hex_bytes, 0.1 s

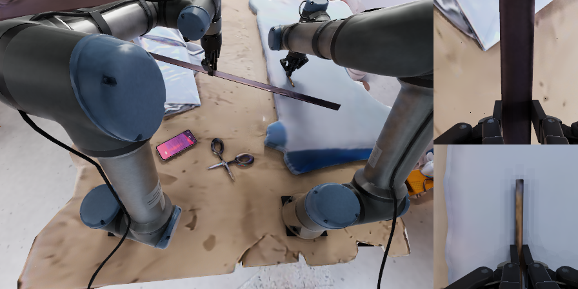R 338 699 741, 0 100 0, 98 0 18, 6. L -25 579 637, 0 100 0, 37 0 93, 31. Camera 762, -1 89 46, 100 1 0

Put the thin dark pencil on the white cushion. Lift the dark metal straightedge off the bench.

7FF8007E0800800800B2D800800800800800800FFD
